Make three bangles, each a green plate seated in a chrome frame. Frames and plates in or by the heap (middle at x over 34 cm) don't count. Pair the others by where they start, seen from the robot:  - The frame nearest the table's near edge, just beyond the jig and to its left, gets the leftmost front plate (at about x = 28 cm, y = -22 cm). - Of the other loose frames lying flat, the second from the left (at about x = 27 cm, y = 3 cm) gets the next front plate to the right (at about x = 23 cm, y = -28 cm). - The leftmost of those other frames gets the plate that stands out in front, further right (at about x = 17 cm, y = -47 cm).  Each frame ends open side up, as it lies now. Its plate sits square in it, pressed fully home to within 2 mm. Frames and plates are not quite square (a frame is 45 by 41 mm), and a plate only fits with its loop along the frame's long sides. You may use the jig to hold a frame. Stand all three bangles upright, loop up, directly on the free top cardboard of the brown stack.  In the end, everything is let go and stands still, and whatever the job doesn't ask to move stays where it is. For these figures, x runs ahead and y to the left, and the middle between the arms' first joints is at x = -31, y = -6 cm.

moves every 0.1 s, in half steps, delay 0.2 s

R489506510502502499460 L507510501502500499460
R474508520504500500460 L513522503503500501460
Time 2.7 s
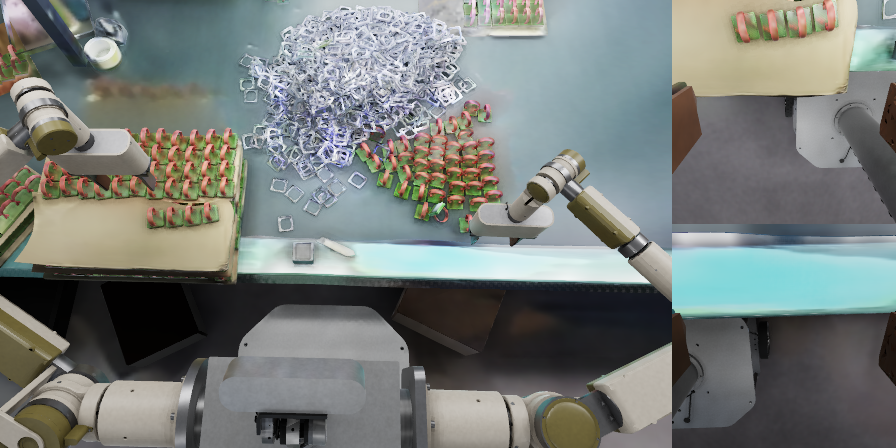C571 R595774334502600499600498495084 L399718345504600501600496499084

R448520539507502501474 L529548506505498502474
R428532558512506501487 L546568508508496503488
R413540567513506500495 L555584508511496504495
R405544574515506499500 L563596509513498503500
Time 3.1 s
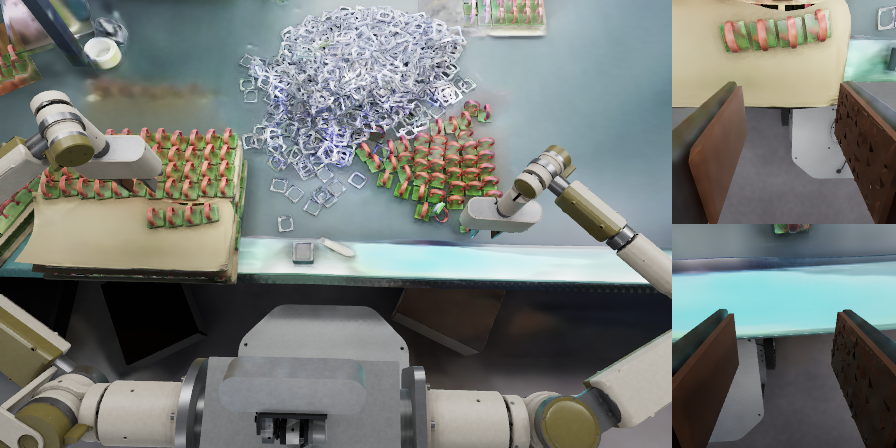C571 R589778341502600503600499492039 L405725347504600505600496500039

R400544574513506500500 L564598508513498503500
R401544575513508498500 L566600508511496504500
R401544575514508497500 L566600508511498504500
R398544575515506499500 L569600508513498503500
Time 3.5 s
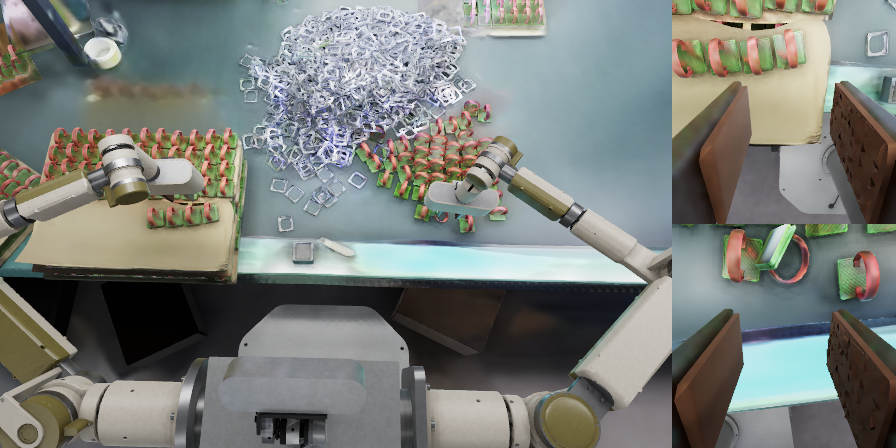C571 R571788358503599514599499484036 L419745349502599515600498504036

R399544572515506499500 L560588508511496504500
R398544575514506497500 L554580505508498503500
R407538568513506498500 L537556502
R411536559511506499500 L521536498503500501500
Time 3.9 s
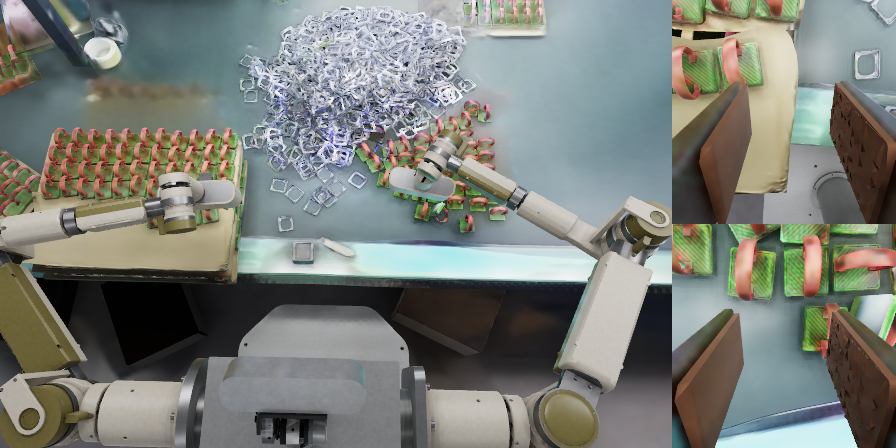C571 R552798376507597525597499476036 L433765352499597525600499507036

R435524541508502498500 L509516500
R454512520504500500500 L502504499
R475502508
R489496501
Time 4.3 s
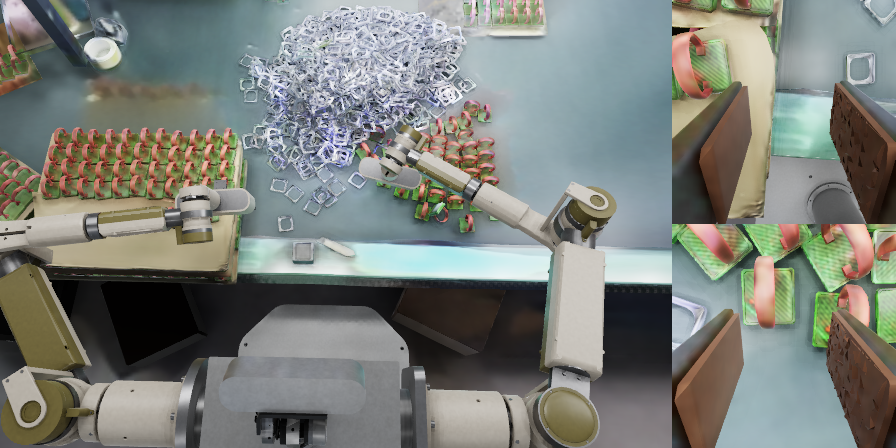C571 R538806388509595531596500472036 L437771352499596527600499507036

R491496500
R491496500
R493494499
R492494497
R495498498
hold
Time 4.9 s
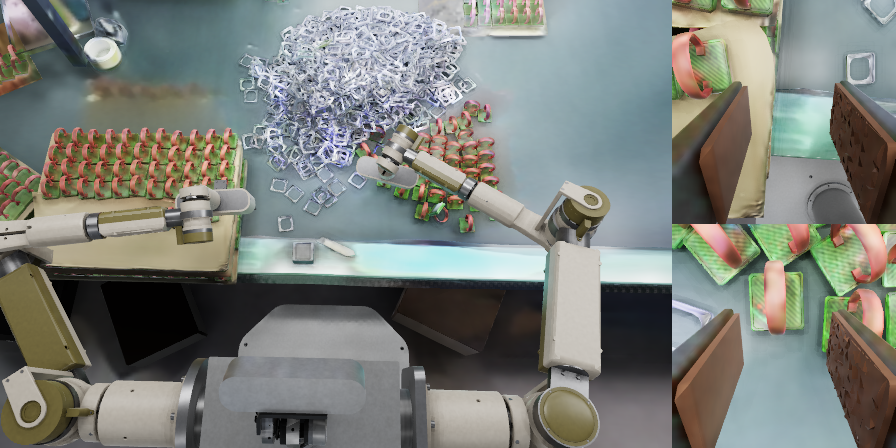C571 R536806388509594532596500472036 L437771352499596527600499507036

hold
hold
R499512507500498500490
R499524516500498500490
R502542521499496498500
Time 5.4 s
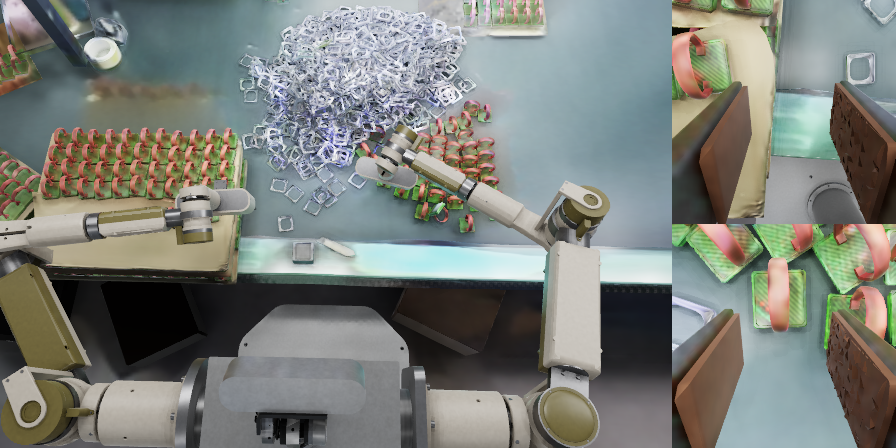C571 R536806388509594532596500472033 L437771352499596527600499507036

R503554523
R503542514
R501526506
R501512502500498500473
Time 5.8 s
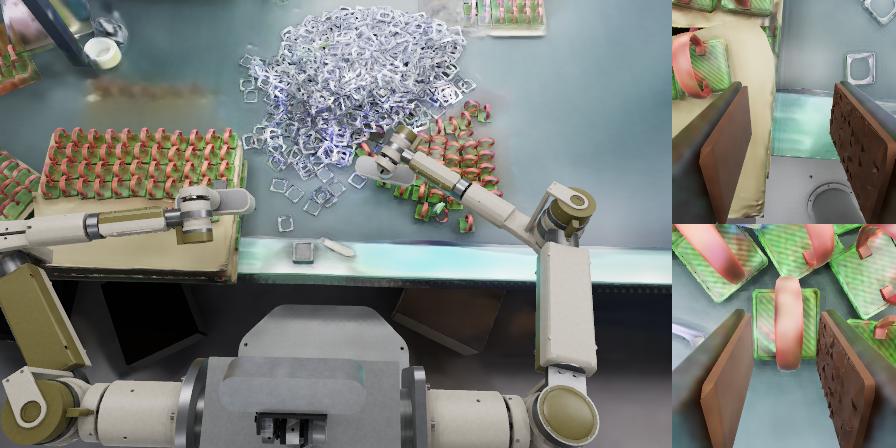C571 R536815393509594532596500474027 L437771352499596527600499507036

R499504498500498500473
R500500500500500500489
R500500500500500500489
R500500500500500500489
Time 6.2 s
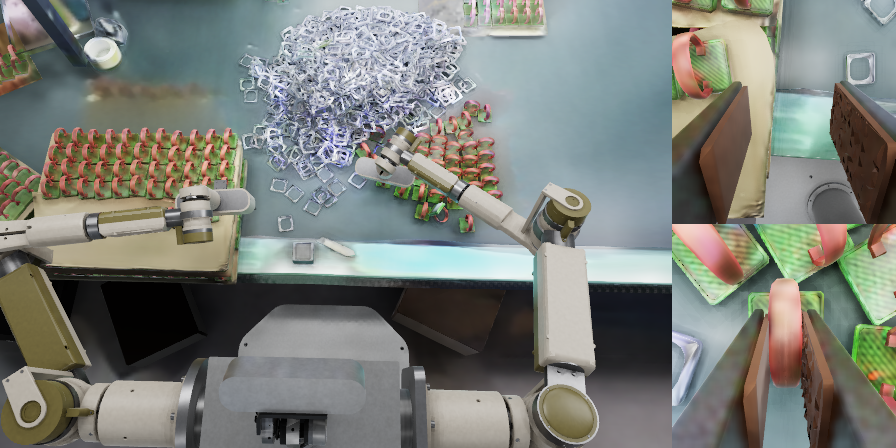C571 R536817394509594532597500475012 L437771352499596527600499507036

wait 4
R500488496
R501474493
R487460482
R472450471500496500490
R440468460502492499490
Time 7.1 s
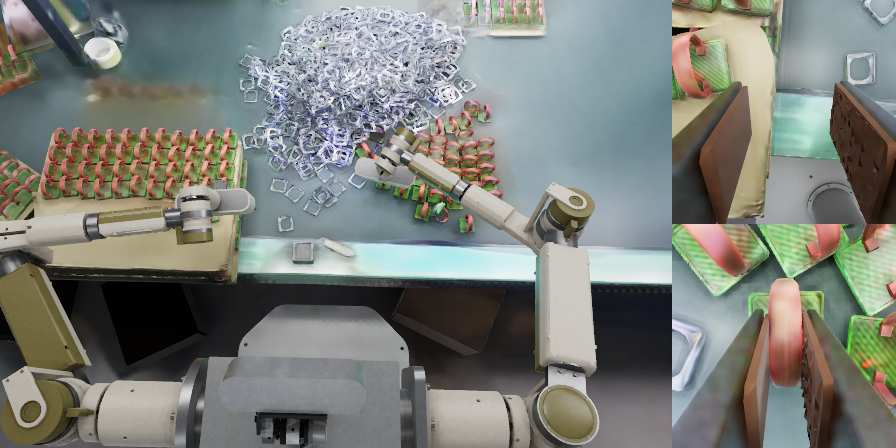C571 R535814392509594532597500475011 L437771352499596527600499507036

R413490449503490501490
R397500441501488502490
R396502438498488501490
R393502437498486501490
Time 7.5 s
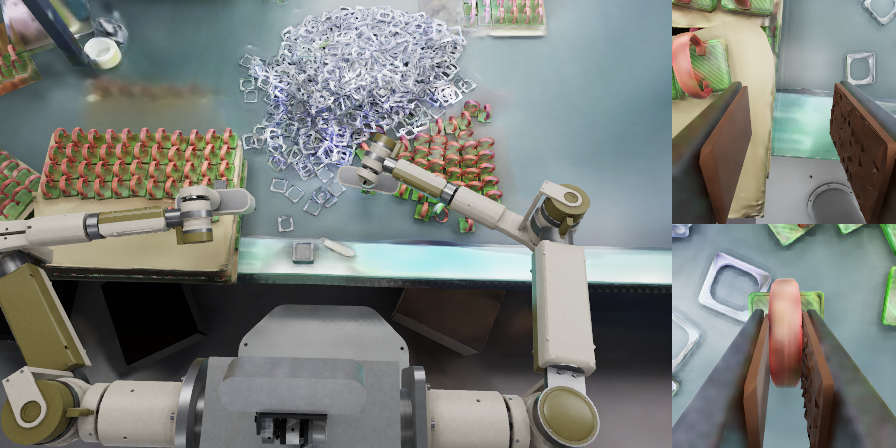C571 R522808383507594533598500480011 L437771352499596527600499507036

R391502438500486500490
R392504435500488500490
R392504435500488500490
R408508445500488500490
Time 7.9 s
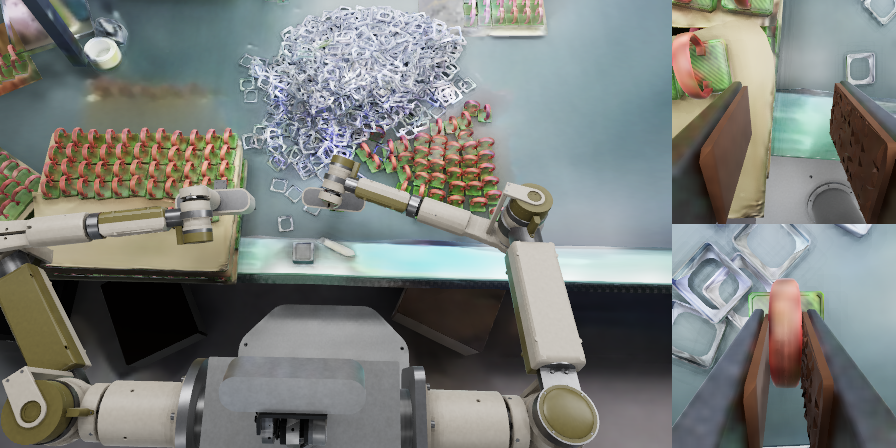C571 R499808370504594533599500489011 L437771352499596527600499507036

R422512454500490500490
R453530472
R480544486
R495534494
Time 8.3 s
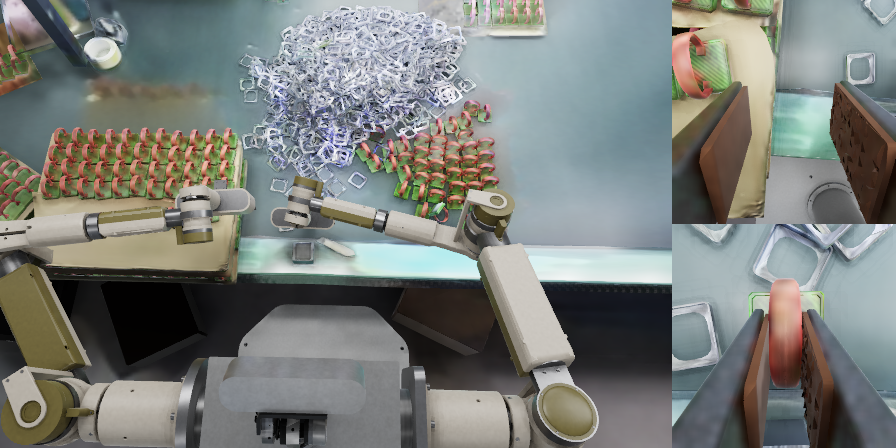C571 R481811359501594534600500497011 L437771352499596527600499507036

R499518498
R499508498
hold
hold
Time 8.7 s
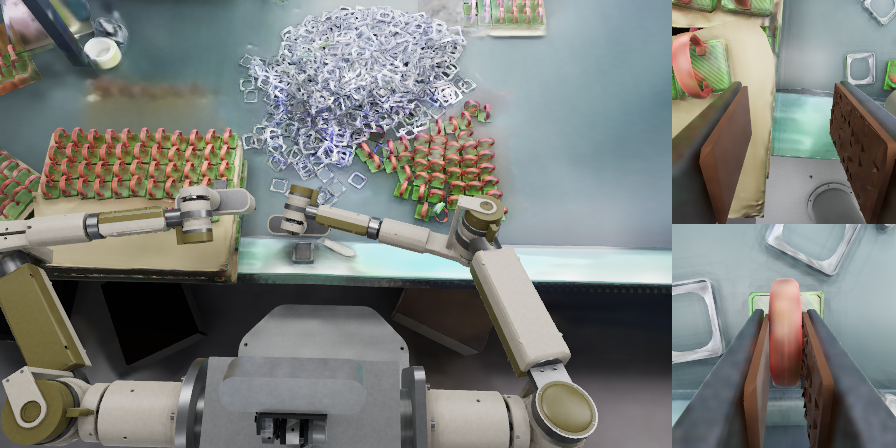C571 R480817358502594533600499497011 L437771352499596527600499507036

hold
R500500500500500500514
R501500502500500500509
hold
hold
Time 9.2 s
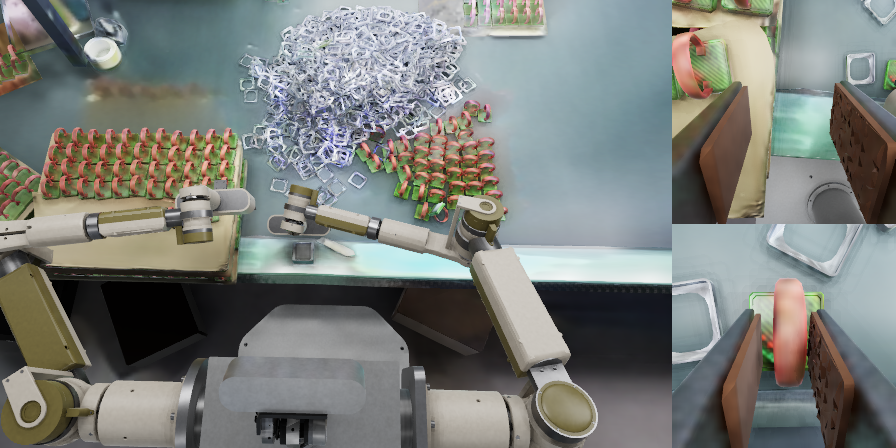C571 R480817358501594533600499497021 L437771352499596527600499507036

hold
hold
hold
R500484500500500500516
R500470500500500500516
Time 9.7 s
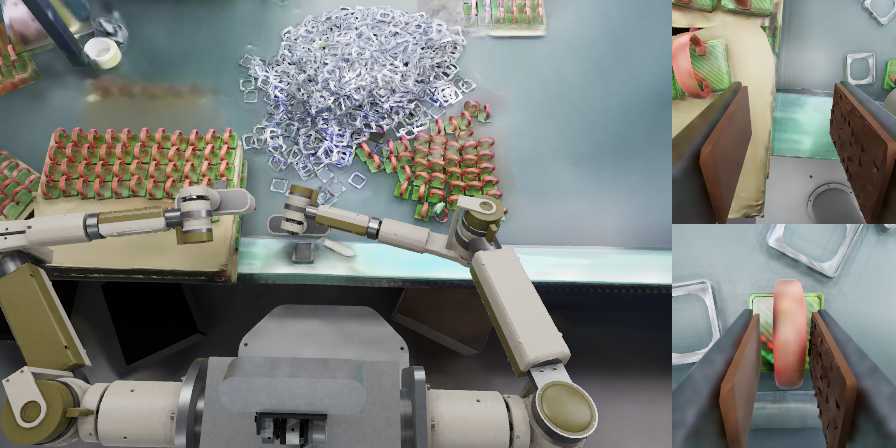C571 R480817358502594533600499497020 L437771352499596527600499507036

R509452505
R522440509500502500500
R557462525501510502500
R589488536501516502500
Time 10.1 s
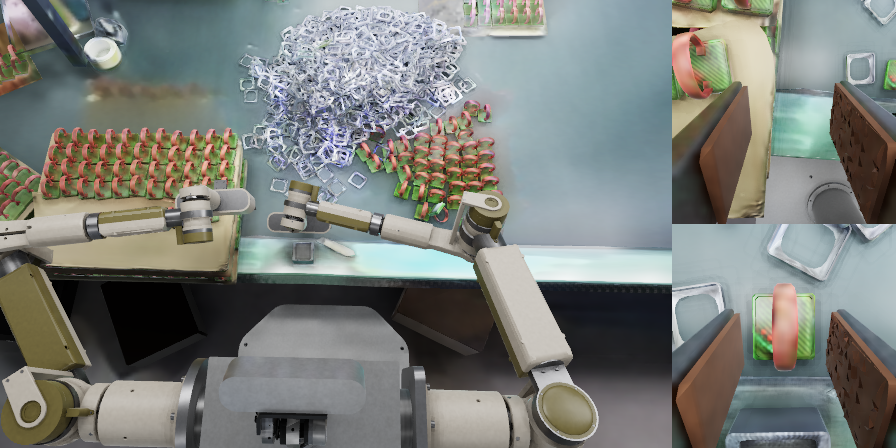C571 R481810358501594533600500497036 L437771352499596527600499507036

R612498541500518500500 L512508501496502500500
R621500543500518500500 L522516505494502501500
R626500547502520499500 L553534512485502501500
R629500548501522497500 L578548517477504498500
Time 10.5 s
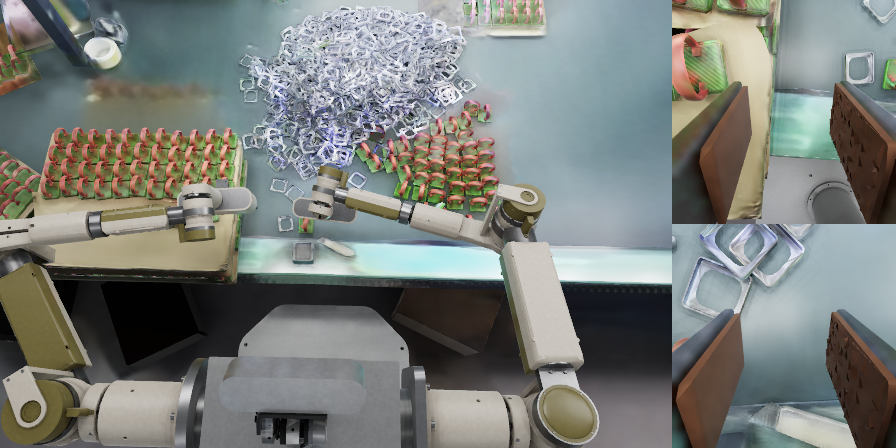C571 R500807365504594533599500486036 L439772353499597525600499507036

R625498545499520498500 L596558519472506498500
R625498545500520500500 L604564520470506499500
R619500542500518500500 L608566520470506499500
R607500536500516500500 L608566520469506500500
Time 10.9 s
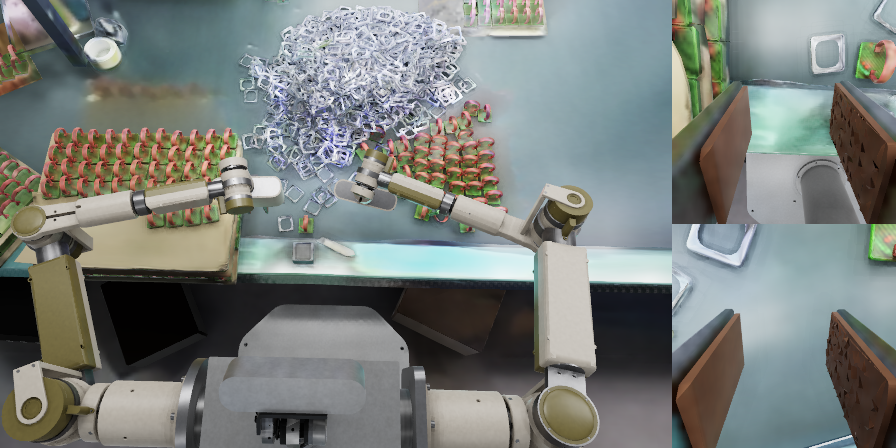C571 R526806374510594532596500471036 L455783357500600508600500504036

R573500526500512500500 L590570516475506499500
R546500515500508500500 L574574510482504500500
R519500506 L541558502489502501500
R505500502 L516538497
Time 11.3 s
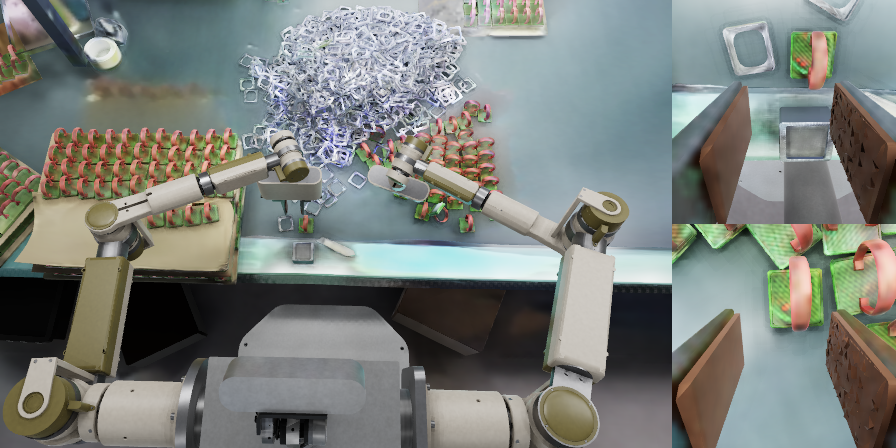C571 R545807381513594531592500461036 L475798362500599487600500499036

L504520498
L500506500
hold
hold
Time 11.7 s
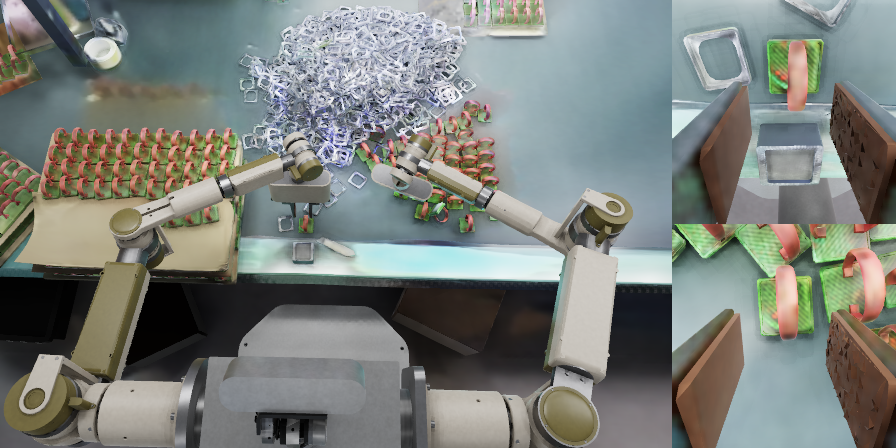C571 R547807381513594530592500460036 L479805362500599484600500499036

R503512505500496500490 L504514498498500501494
R504524509500494500490 L505526497497500499494
R508540512500494500500 L505544493
R510554515500492500500 L505560491
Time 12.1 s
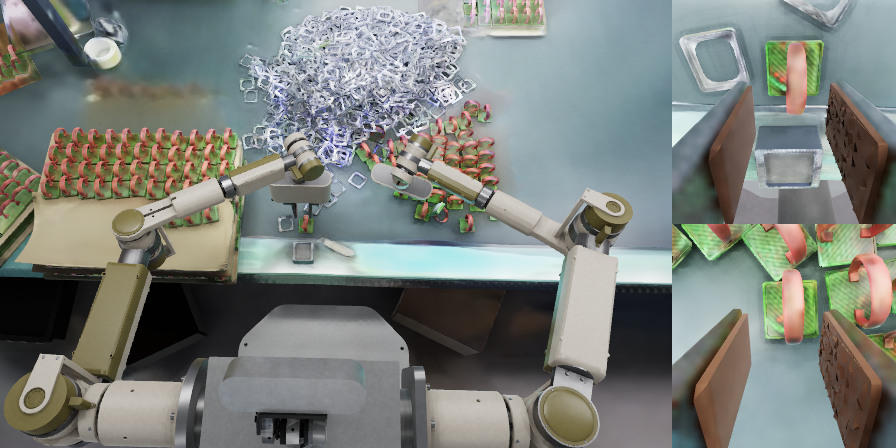C571 R547807383512594531593500463028 L479807361500599483600500499032

R507540510 L502546490
R503524505 L501524493
R499510503500500500473 L499510498500500500469
R500502500500500500473 L499504498500500500469
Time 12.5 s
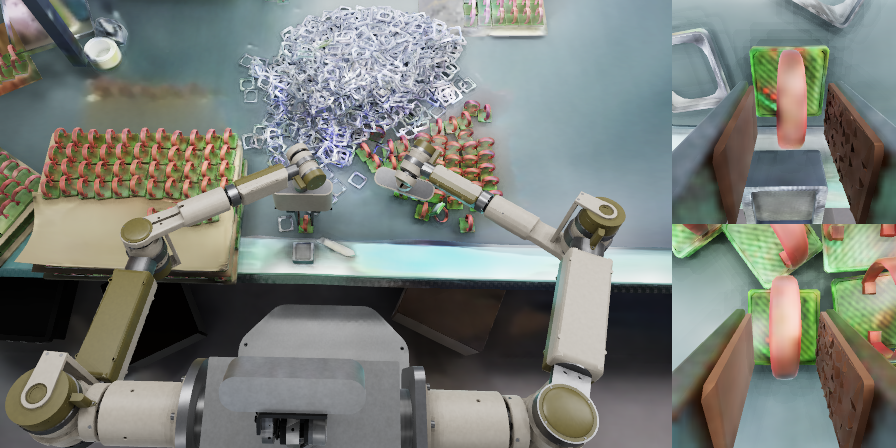C571 R549816385511594532594500466027 L480817360500599483600499499031

R500500500500500500489 L500500500500500500489
R500500500500500500489 L500500500500500500489
R500500500500500500489 L500500500500500500489
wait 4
R500484496 L500486500
R500468491 L500472500
R479458475500488500490 L487458500500496500490
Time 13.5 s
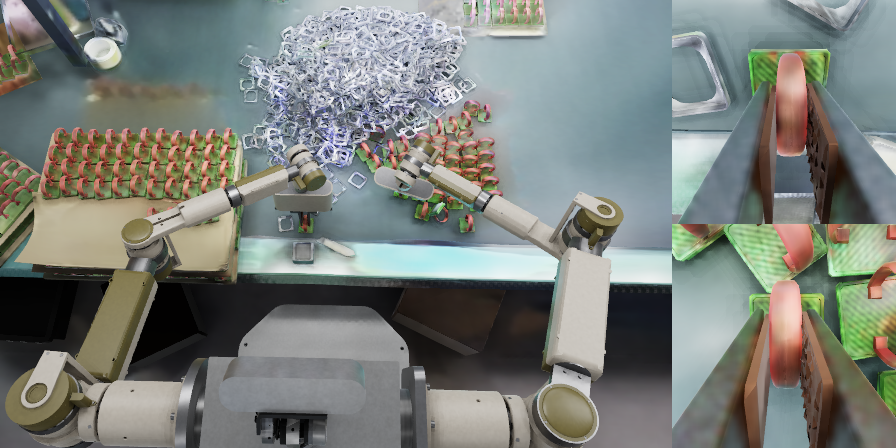C571 R548817385511594531594500466011 L480817360500599483600499499011

R459452458500474500490 L471450501500492500490
R430474439500454500490 L444470503502486499490
R406496426500438500490 L421494503503478501490
R404504423500438500490 L438510501501484502490
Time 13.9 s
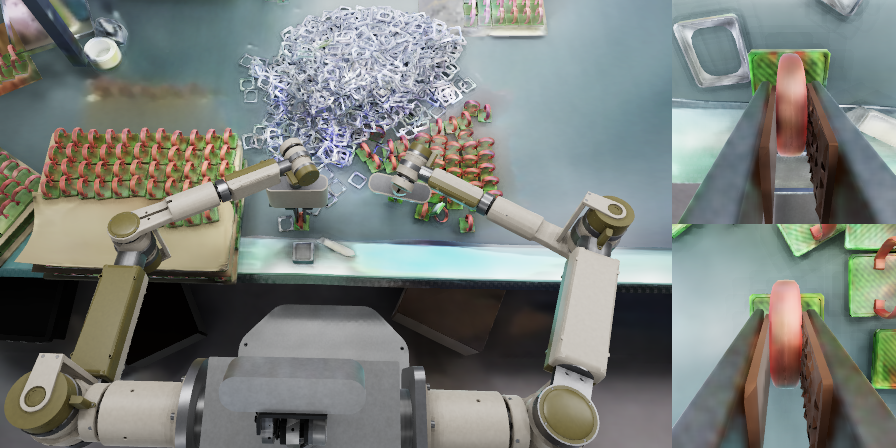C571 R541808378506594533598500481011 L476809359501599483600499503011

R410504426500442500490 L467518501500492500490
R436504447500460500490 L487510500
R462502468500476500490 L495502498
R482500486500488500490
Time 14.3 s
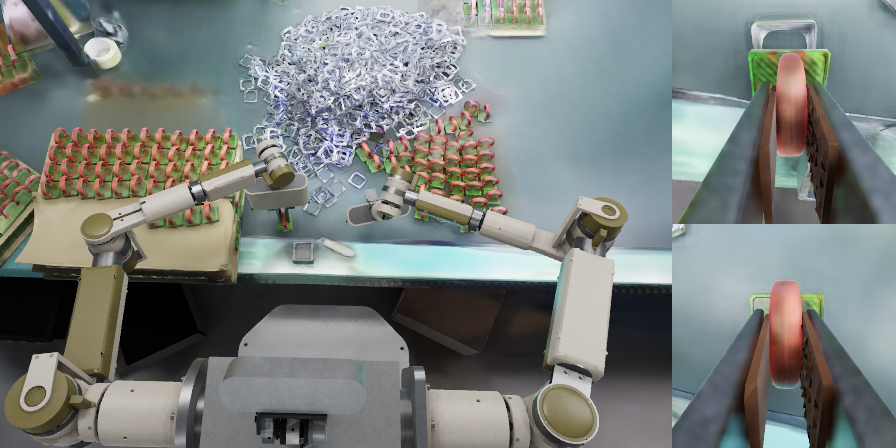C571 R523808363492594532597500525011 L465810359503599484599499513011

R496500497
hold
hold
L499508507
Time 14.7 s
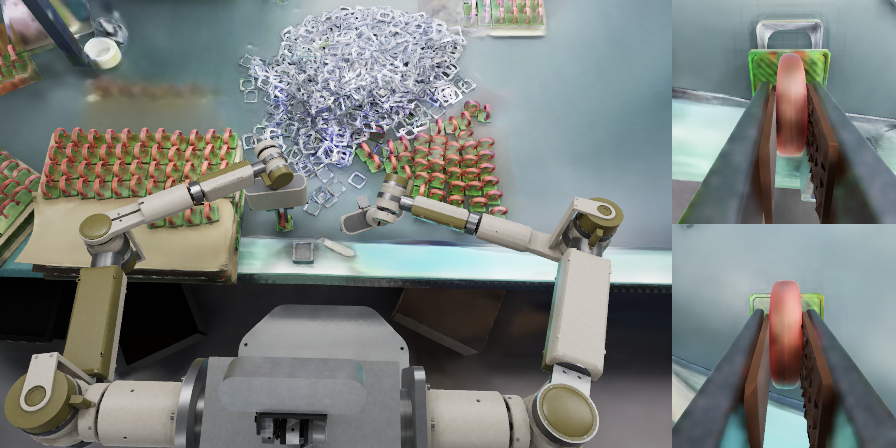C571 R519808360489594532595500533011 L465810359503599484599499513011

L500516513
L500522509500498500490
L501524502
L500520500
L500516500
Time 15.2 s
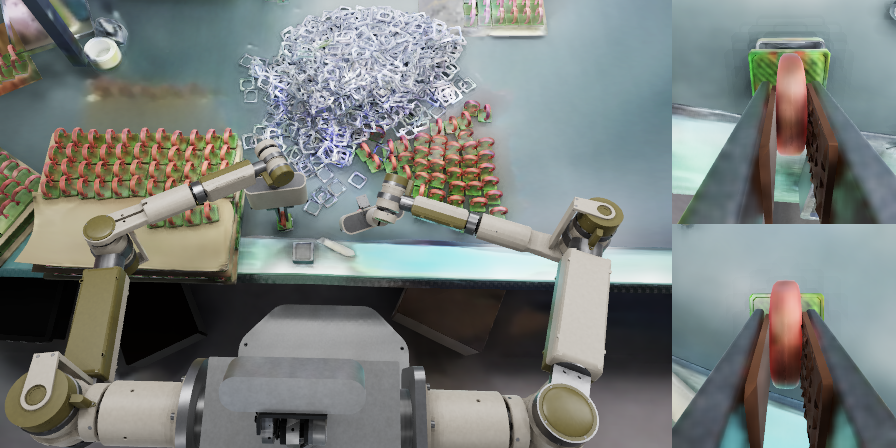C571 R519808360489594532595500533011 L465814361503599484599499515011

L502512499
L500508500
hold
hold
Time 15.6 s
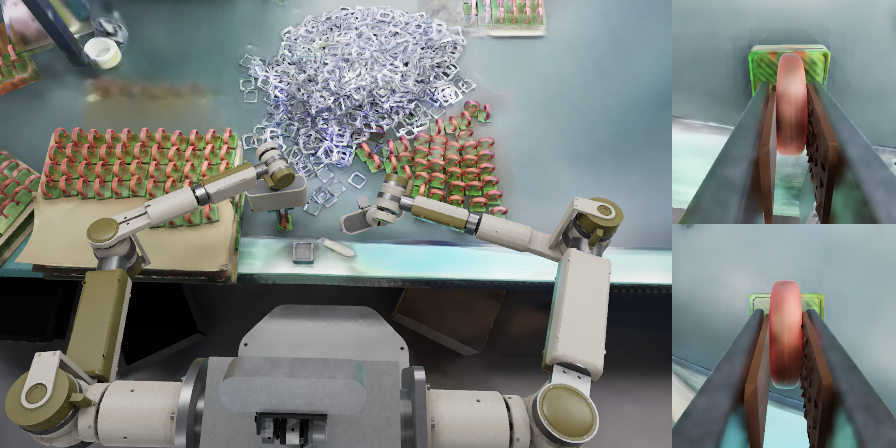C571 R519808360489594532595500533011 L465817361503599484599499515011

L501486497
L501470497
L501466493
L502466490
L502482495
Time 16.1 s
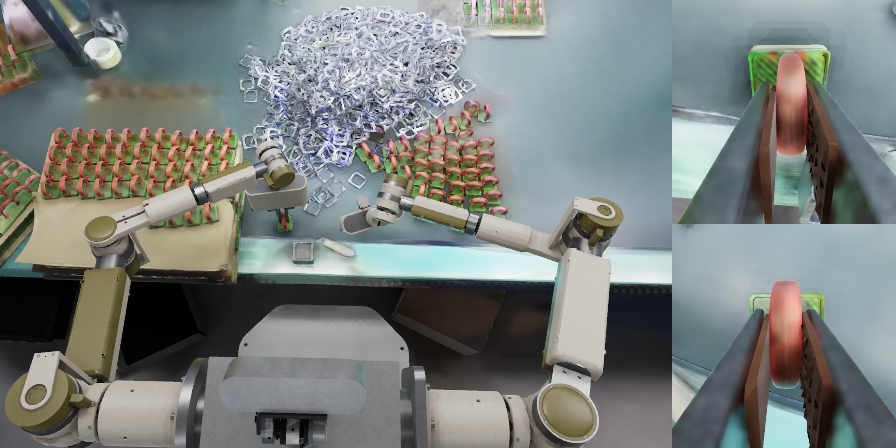C571 R519808360489594532595500533011 L465814361503599484599499514011

L500496500
hold
hold
L493490495
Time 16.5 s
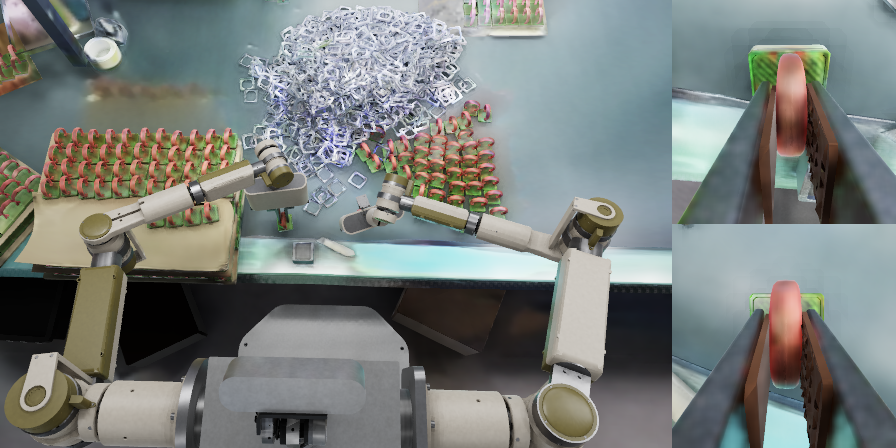C571 R519808360489594532595500533011 L465810360503599484599499514011

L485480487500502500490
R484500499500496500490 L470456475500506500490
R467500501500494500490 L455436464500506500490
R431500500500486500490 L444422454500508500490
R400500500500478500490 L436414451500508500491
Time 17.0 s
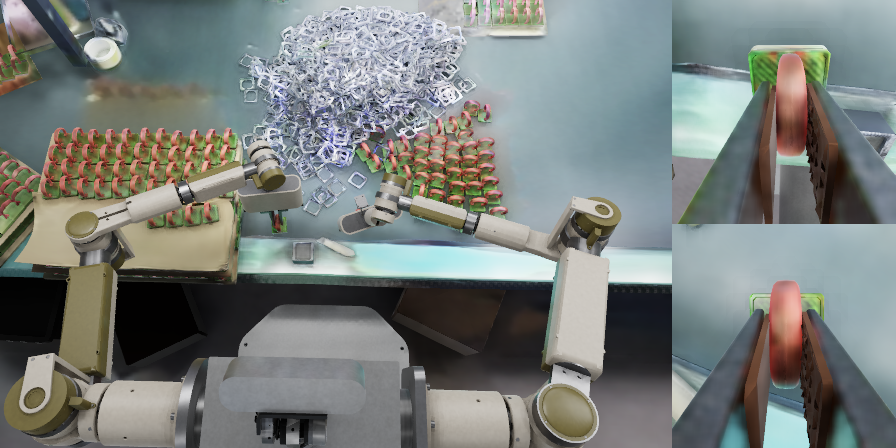C571 R517809360489594532594499534011 L461803355503599484599499512010

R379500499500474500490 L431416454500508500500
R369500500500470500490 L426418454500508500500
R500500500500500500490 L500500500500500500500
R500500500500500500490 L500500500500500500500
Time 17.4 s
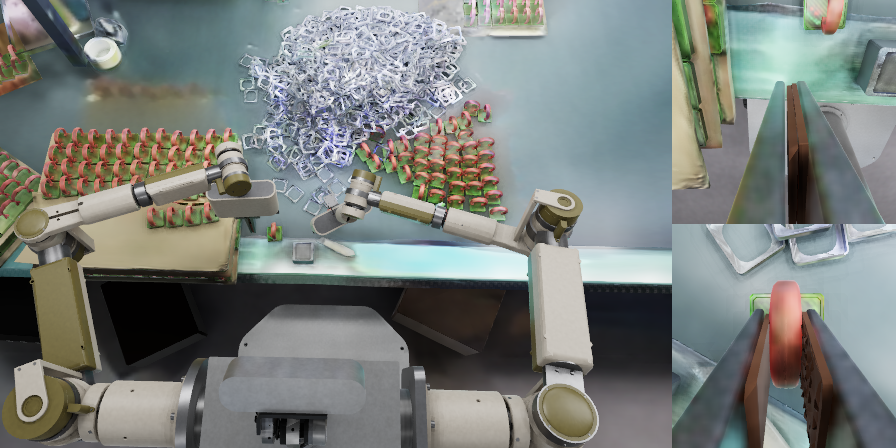C571 R495809361484594529587499550011 L447786344501598483600500505000

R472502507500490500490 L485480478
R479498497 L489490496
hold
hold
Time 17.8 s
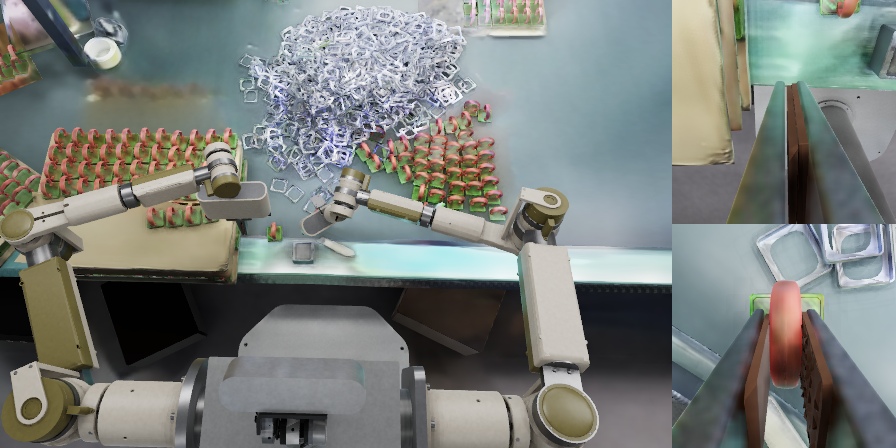C571 R491809360482594528585500553011 L445783343501598483600500505000

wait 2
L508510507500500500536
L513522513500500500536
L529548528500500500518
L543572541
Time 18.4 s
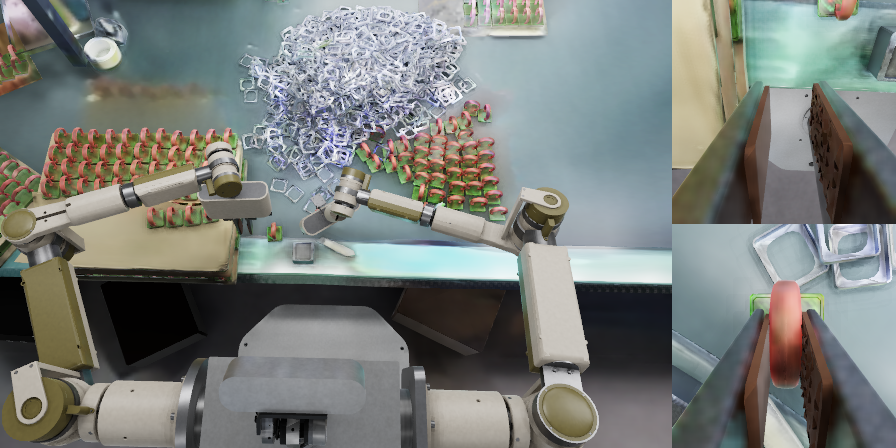C571 R491809361482594528585500553011 L446785343501598483600500505027

L546578544
L547578541502502499500
L534554528
L520532514
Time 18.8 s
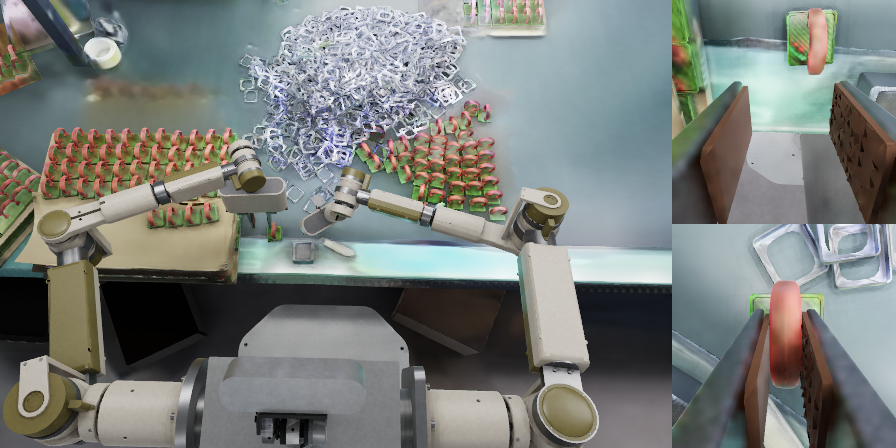C571 R491809361482594528585500553011 L454799353501599483600499505036

L512516505
L503504501
hold
hold
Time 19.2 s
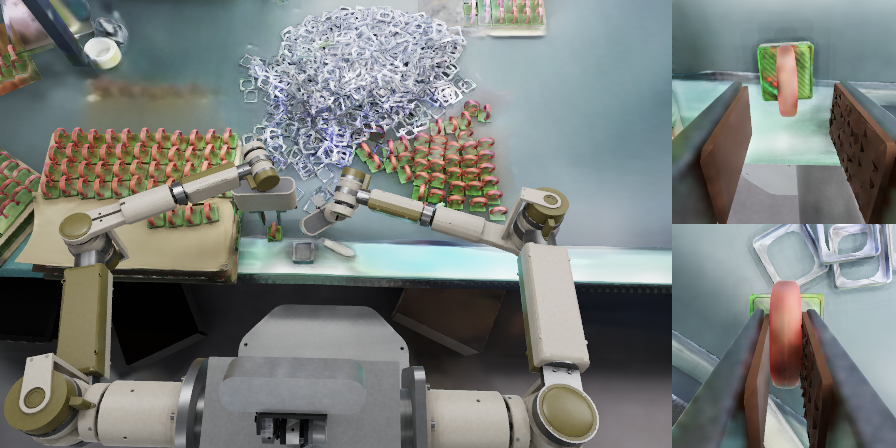C571 R491809361482594528585500553011 L458805356501599484600499504036

L498512496500496500494
L499526494500494500494
L498542492498494501500
L497554490498494501500
L498540492
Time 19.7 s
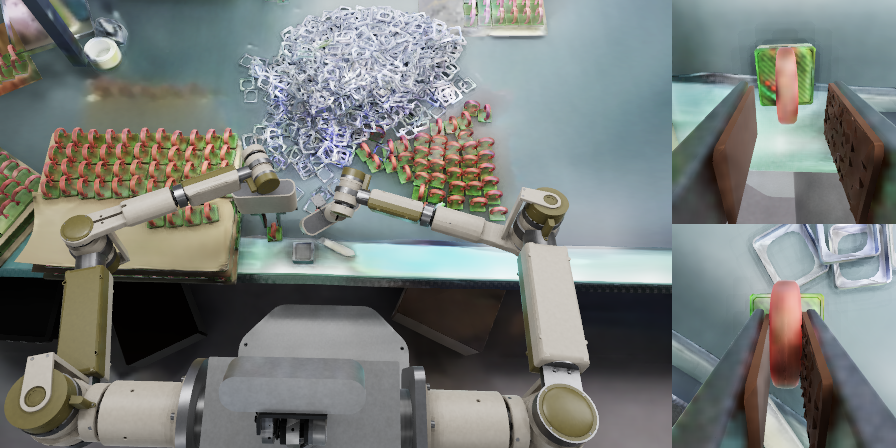C571 R491809361482594528585500553011 L458809355502599484600499506031

L501522493
L501510497500500500469
L499504498500500500469
L500500500500500500489
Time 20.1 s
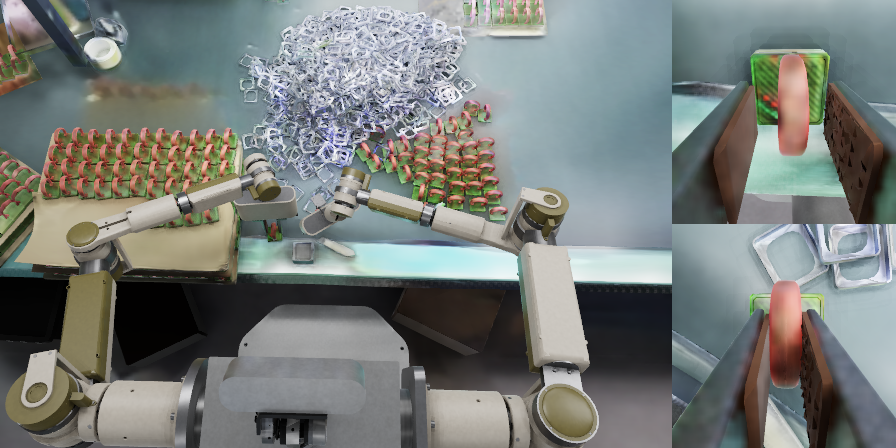C571 R491809361482594528585500553011 L458816354502599483600499508021

L500500500500500500489
L500500500500500500489
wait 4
L500484500
L500468500
L500462500
L498462501
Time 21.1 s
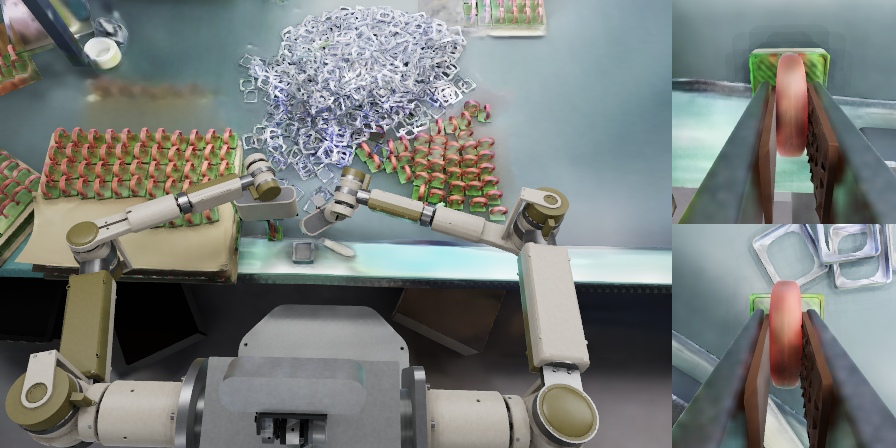C571 R491809361482594528585500553011 L458815354502599483600499508012

L499480503
L501496502
hold
hold
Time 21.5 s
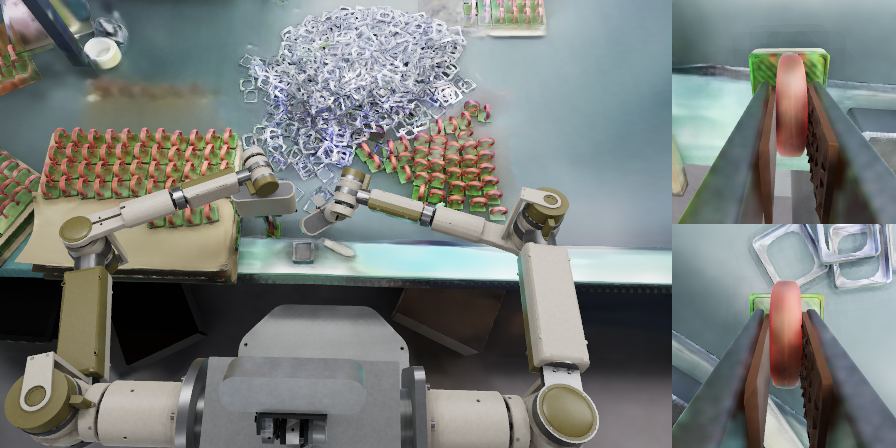C571 R491809361482594528585500553011 L458809354502599484600499508012

L498484501
L497468499
L481440485
L465418470502504499490
R484500499500498500490 L449408460502508499490
